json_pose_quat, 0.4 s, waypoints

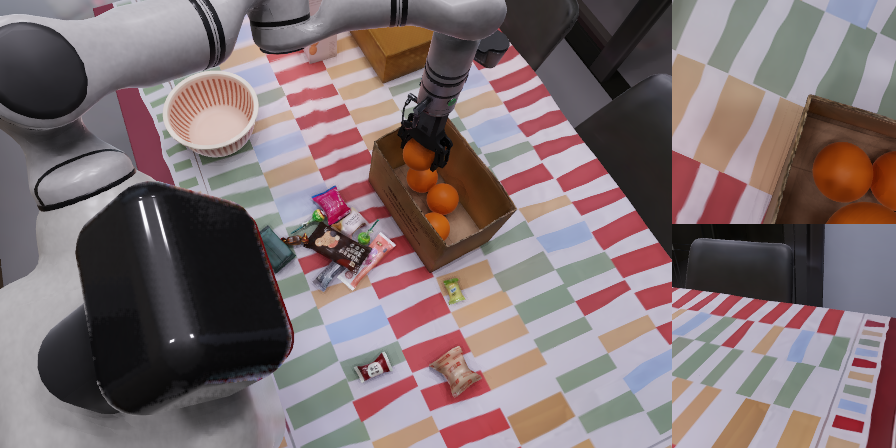R 335 -401 150, 74 35 -57, 41 -91 -2, 62. L 429 239 156, 1 -1 -100, 41 -91 1, 59. Camera 130 -93 829, 15 36 -92, 92 -38 0
{"right": {"position": [0.335, -0.401, 0.150], "rotation": [0.108, -0.868, -0.181, -0.449], "gripper": 0.062}, "left": {"position": [0.429, 0.239, 0.156], "rotation": [0.006, 0.978, 0.208, 0.004], "gripper": 0.059}}

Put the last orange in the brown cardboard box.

{"left": {"position": [0.427, 0.220, 0.106], "rotation": [0.002, 0.984, 0.177, 0.005], "gripper": 0.019}}
